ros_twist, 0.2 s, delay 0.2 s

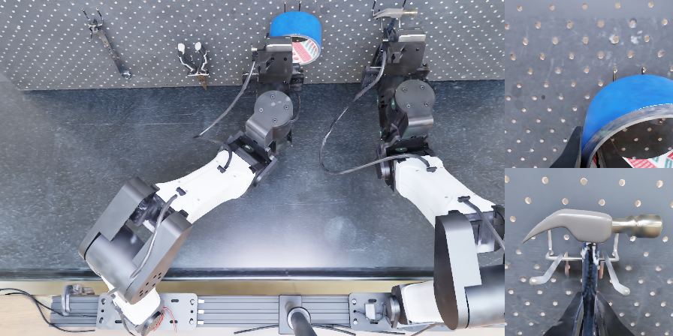R 477 -215 206, 100 -2 -4, -2 -100 0, 9. L 467 -9 220, 100 1 0, 1 -100 -1, 10. Camera 55 -9 872, 26 5 -96, 0 -100 -6

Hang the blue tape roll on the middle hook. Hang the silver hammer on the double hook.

right_twist: {linear: {x: 0.000, y: 0.001, z: 0.004}, angular: {x: 0.02, y: 0.01, z: -0.01}}
right_gripper: {position: 0.000}
left_twist: {linear: {x: -0.003, y: 0.001, z: 0.003}, angular: {x: 0.00, y: 0.00, z: 0.00}}
left_gripper: {position: 0.000}
